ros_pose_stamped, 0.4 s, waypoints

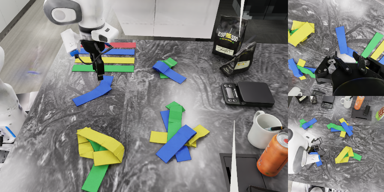R 401 -4 109, -2 0 -100, -24 97 1, 66. Camera 472 -766 711, 11 71 -70, 99 -14 1
pose: {position: {x: 0.4006, y: -0.0043, z: 0.1094}, orientation: {x: 0.122, y: -0.992, z: -0.003, w: 0.011}}
gripper: {position: 0.0664}

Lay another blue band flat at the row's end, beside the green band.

pose: {position: {x: 0.3047, y: -0.0464, z: 0.0811}, orientation: {x: 0.237, y: -0.971, z: -0.001, w: -0.001}}
gripper: {position: 0.0666}
